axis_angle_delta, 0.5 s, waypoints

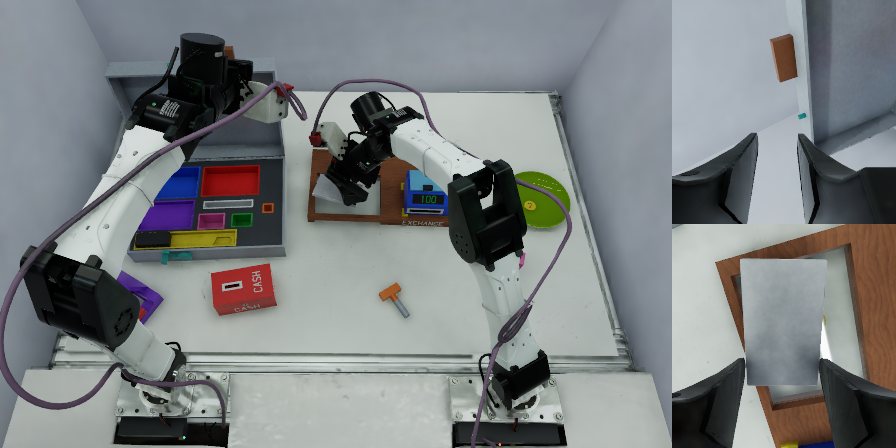R 426 -19 80, 8 53 -85, 96 -28 -8, 59. L 468 227 370, 87 -6 -50, -49 11 -87, 31. Camera -166 6 976, 49 0 -87, 1 -100 0

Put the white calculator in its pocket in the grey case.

right position: -3.6 5.8 4.5; rotation: 0.70 0.71 0.08 18.5; gripper: 4.7
left position: -7.9 -2.6 -5.7; rotation: 0.35 0.51 -0.78 16.0; gripper: 3.0
